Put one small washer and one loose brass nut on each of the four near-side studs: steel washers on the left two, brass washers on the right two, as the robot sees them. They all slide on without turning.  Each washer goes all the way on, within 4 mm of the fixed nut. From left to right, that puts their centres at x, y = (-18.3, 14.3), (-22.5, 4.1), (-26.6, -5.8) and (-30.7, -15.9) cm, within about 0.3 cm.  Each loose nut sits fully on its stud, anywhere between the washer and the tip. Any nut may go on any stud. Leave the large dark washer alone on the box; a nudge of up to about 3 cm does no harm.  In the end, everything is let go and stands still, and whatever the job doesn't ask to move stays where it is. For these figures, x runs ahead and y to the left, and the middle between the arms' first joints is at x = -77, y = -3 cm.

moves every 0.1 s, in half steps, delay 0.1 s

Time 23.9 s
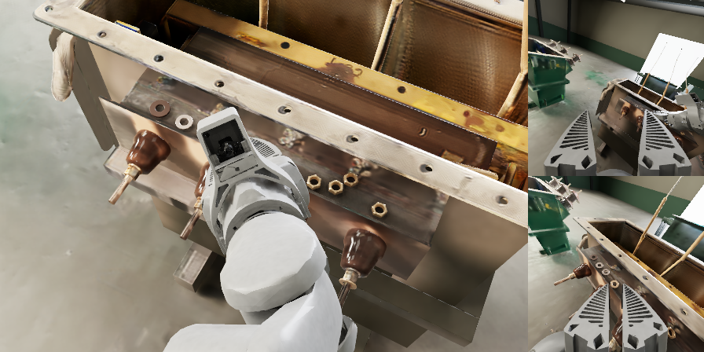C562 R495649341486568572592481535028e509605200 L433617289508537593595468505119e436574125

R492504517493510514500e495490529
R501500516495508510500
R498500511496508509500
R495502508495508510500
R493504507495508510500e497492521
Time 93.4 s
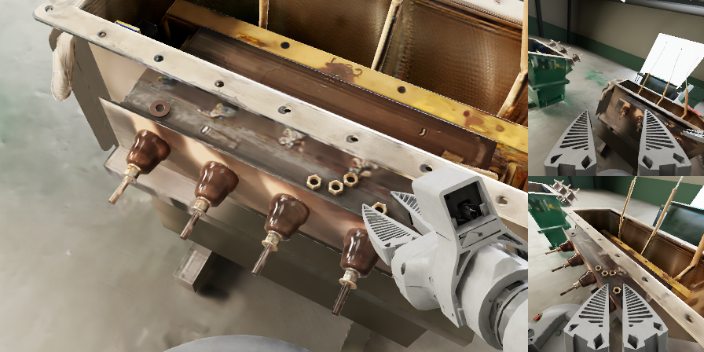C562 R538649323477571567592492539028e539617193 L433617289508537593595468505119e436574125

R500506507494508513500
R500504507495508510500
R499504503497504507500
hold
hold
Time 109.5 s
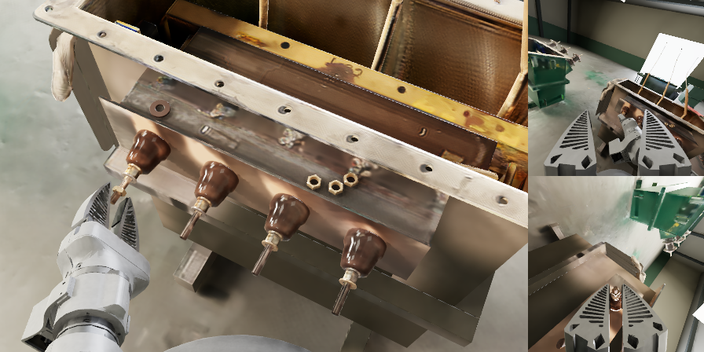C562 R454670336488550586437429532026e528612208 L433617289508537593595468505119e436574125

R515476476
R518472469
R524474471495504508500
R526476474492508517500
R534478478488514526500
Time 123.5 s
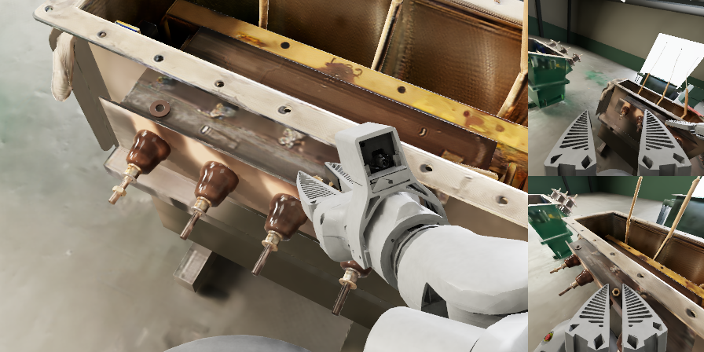C562 R519651334474571566593499537026e523612203 L433617289508537593595468505119e436574125

R499508503498494501500
R497512502498490501500
R499510503500492500500
R501508502
R498510501
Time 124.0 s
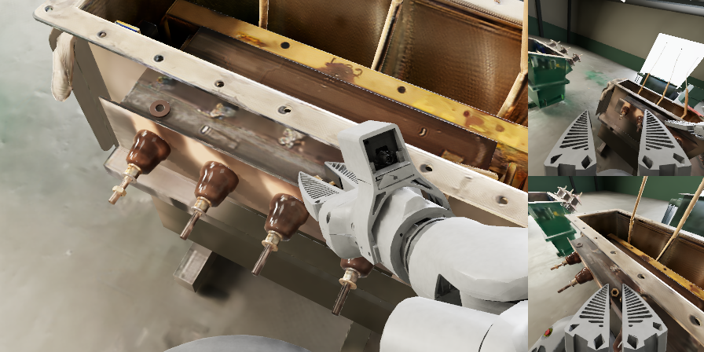C562 R520652335471571564591499541026e526612204 L433617289508537593595468505119e436574125

R497508499
R499504498
R499504498501500502495
R499504498501500502495
R499504498498500501494
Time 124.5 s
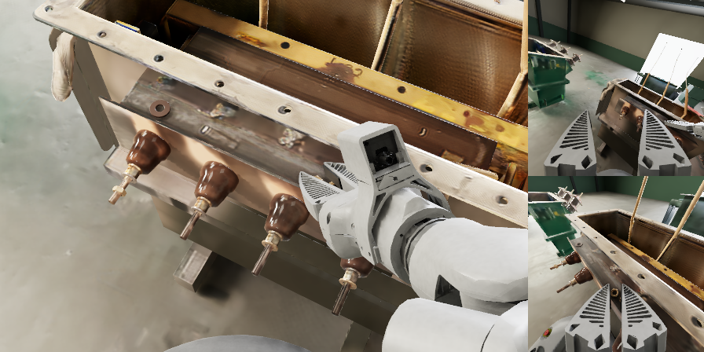C562 R519653335471571565591499541022e526612204 L433617289508537593595468505119e436574125

R500502500498500501494
R500502500500500500494
R499500498500500500494
R500500500500500500495
R500500500500500500495
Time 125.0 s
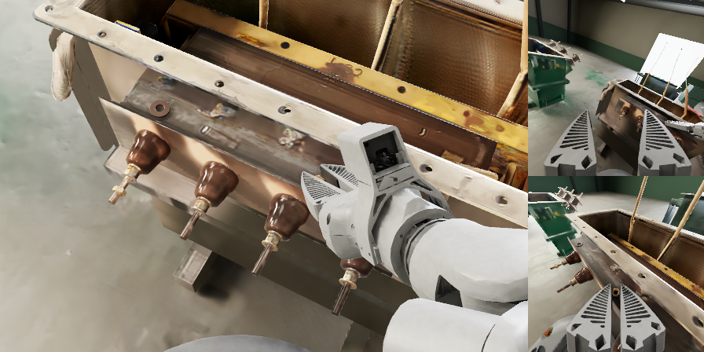C562 R519653335471571564591500541017e526612204 L433617289508537593595468505119e436574125

R500500500500500500507
hold
hold
hold
R500500500500500500514
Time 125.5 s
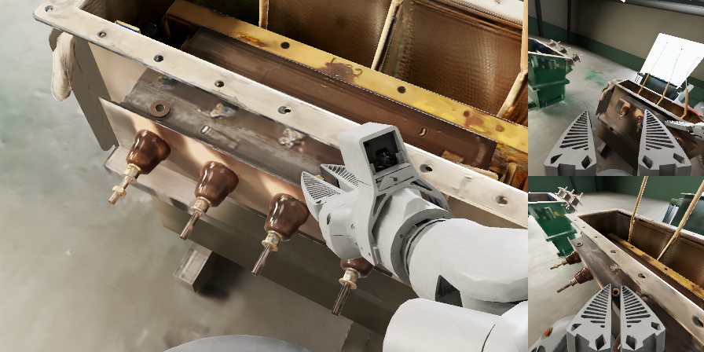C562 R519653335471571564591500541017e526612204 L433617289508537593595468505119e436574125

R500500500500500500511
R499500498500500500505
R496500498
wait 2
R496494498500504500500
R498486497500508500500
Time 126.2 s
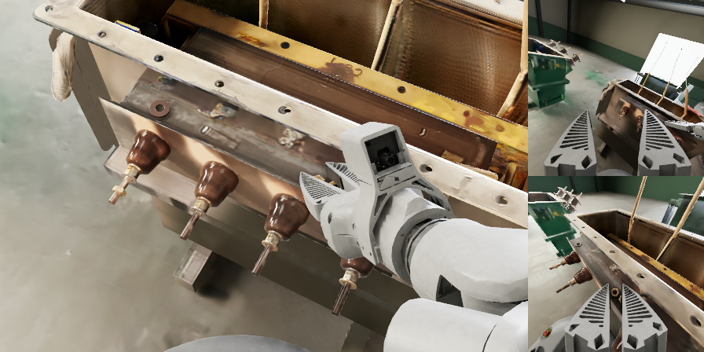C562 R519653335471571565591500541025e525612204 L433617289508537593595468505119e436574125

R504484495500510500500
R508486495500512500500
R508492497501508497500
R507496500
R510498501
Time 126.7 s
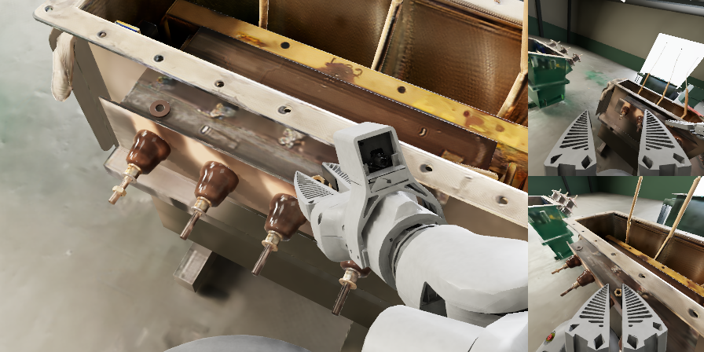C562 R518650334474571566593501536026e523611203 L433617289508537593595468505119e436574125

R508500502
R508500502
R508500502
R506500501
hold
hold
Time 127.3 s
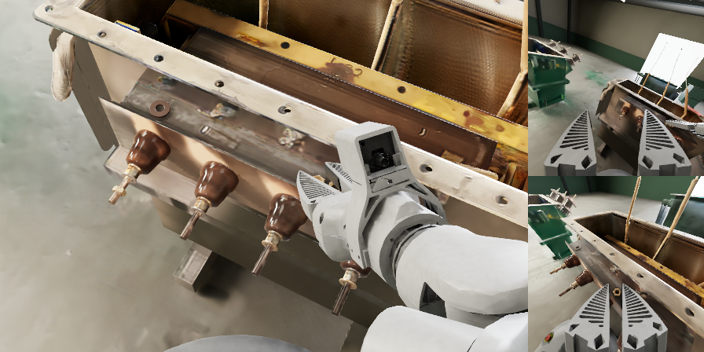C562 R519650334475571566594500535026e523611203 L433617289508537593595468505119e436574125

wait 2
R502504503500492500500
R503506508500486500500
R503504508500490500500
R499504506501490502500
R498506504501486502500
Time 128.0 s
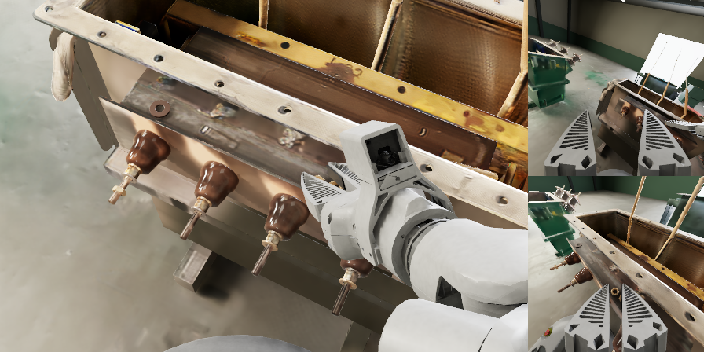C562 R520652334471571564591500542026e527612204 L433617289508537593595468505119e436574125

R500506504500488500500
R499506503
R498506504
R497504502
Re510502501
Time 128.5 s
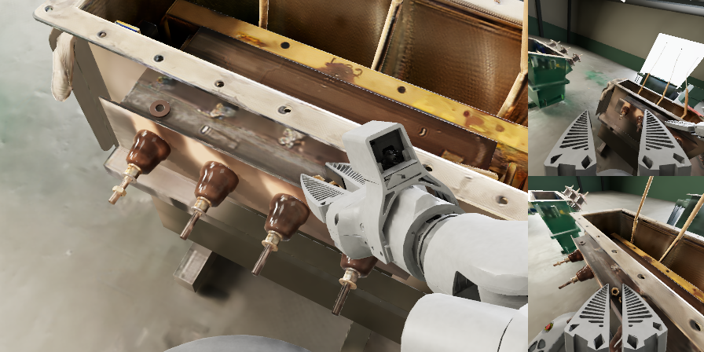C562 R520653335468571563589499546026e529613205 L433617289508537593595468505119e436574125

R498502501499500503495e510502501
R502502499498500501495
R502502499500500500494
R500500500500500500494
R497500499500500500494
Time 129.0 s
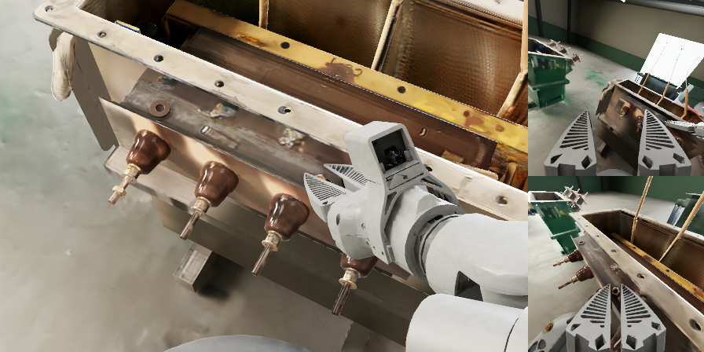C562 R520653335468571563589500546017e530613205 L433617289508537593595468505119e436574125

R496500500501500502494
R498500501501500502495
R500500500500498500495
R502500499500500500507
hold
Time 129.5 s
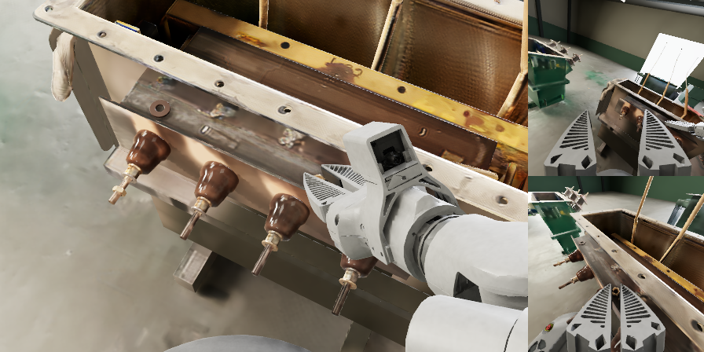C562 R520653335468571563589500546017e530613205 L433617289508537593595468505119e436574125

hold
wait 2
R496492498504494491500
R492484495508488483500
R484484486510482475500
R478488481512480471500
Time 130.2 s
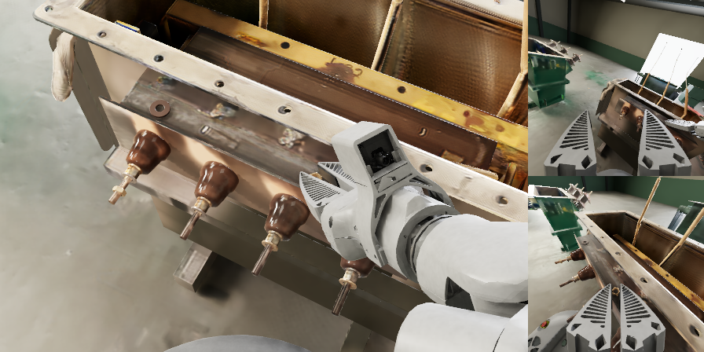C562 R517651334470571564585489552017e533614202 L433617289508537593595468505119e436574125

R474492478511480469500
R476494477513480468500
R475496480514478470500
R474500478513480468500
R474502478513480468500
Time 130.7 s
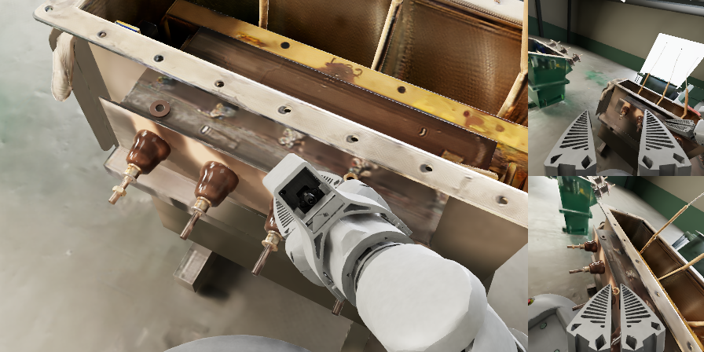C562 R510650328476571566569464563017e539616196 L433617289508537593595468505119e436574125

R473502479512480471500
R474502481513480468500
R474502481513478468500
R475504483514478470500
R474502486514480470500
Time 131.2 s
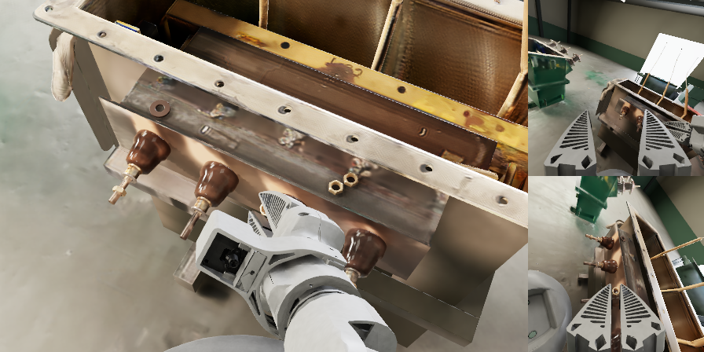C562 R502651323482569570544442569017e545617190 L433617289508537593595468505119e436574125

R470506483514480470500e533500500
R471508485513478468500e533498503
R482506490513480468500
R474510486514480470500
R471512485514480470500
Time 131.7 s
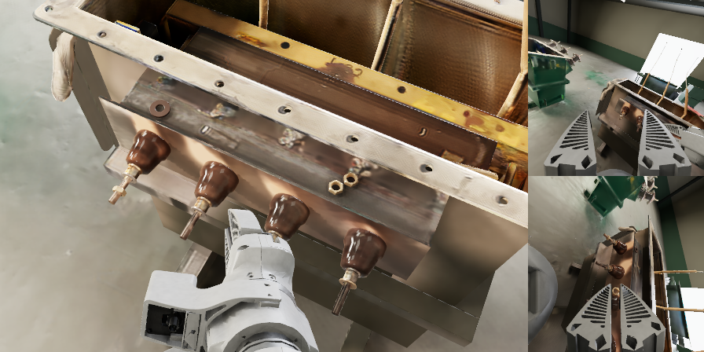C562 R493653317487564576510425565017e552617189 L433617289508537593595468505119e436574125

R473512487513480468500
R472512489513478468500
R472516489511478469500
R475516490513480468500
R473518491514480470500
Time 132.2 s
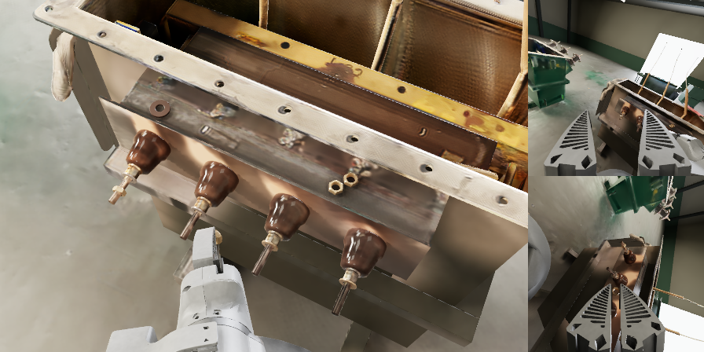C562 R486656314489559580480420557017e555617188 L433617289508537593595468505119e436574125

R474522493512478471500
R477518498512480471500
R486510500509488480500
R489510502506490484500
R488512503506488484500
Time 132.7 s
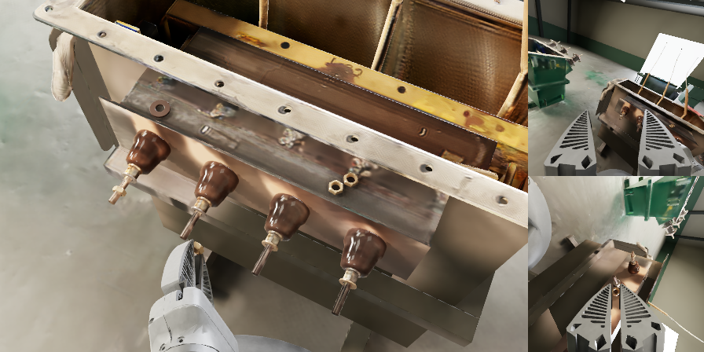C562 R481661312489555583456423545017e556617189 L433617289508537593595468505119e436574125

R489512502507490486500
R492506503507492488500
R492506503505492490500
R493504504507492488500
R495506503507490486500
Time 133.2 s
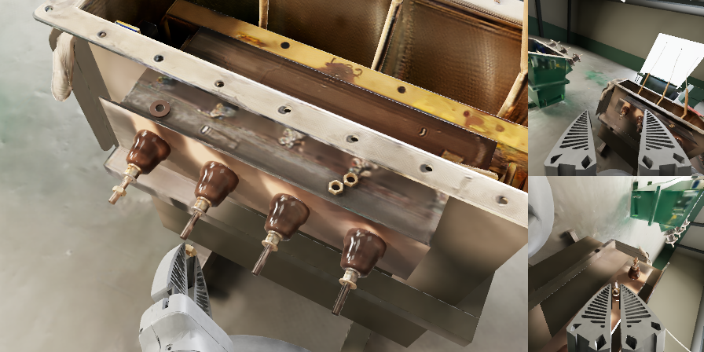C562 R479664312488552585445426538017e556616190 L433617289508537593595468505119e436574125

R495508503507490486500
R499504506505492490500
R499500503501496494500
Re497500495
R497498499e495502492
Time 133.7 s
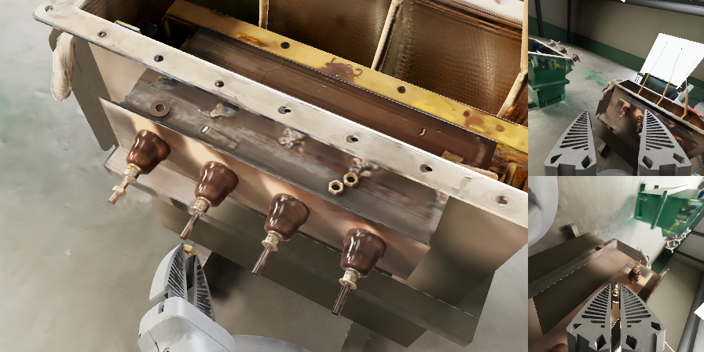C562 R479666313488551585437430533017e558616191 L433617289508537593595468505119e436574125

R497498499
R498496501
R498496501
hold
hold
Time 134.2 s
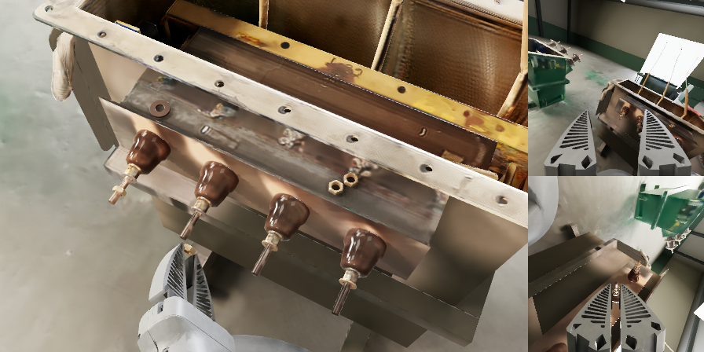C562 R479666313488550586437429533017e557616191 L433617289508537593595468505119e436574125

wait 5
R493508504
R488516508
R488520510
R488520510
R494514506
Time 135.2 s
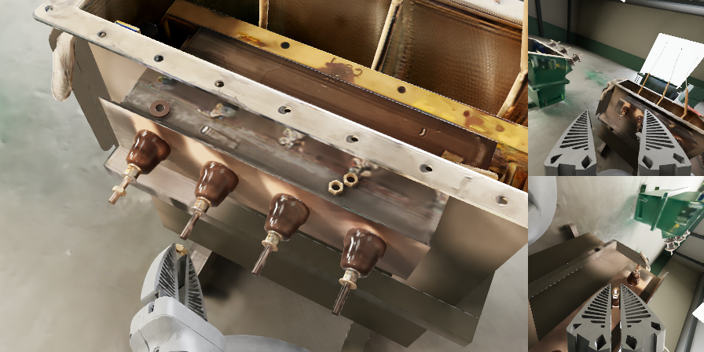C562 R475669314487550586436430532017e554617191 L433617289508537593595468505119e436574125

R498508508
R499510510
R502508511
R506504510
R506502510
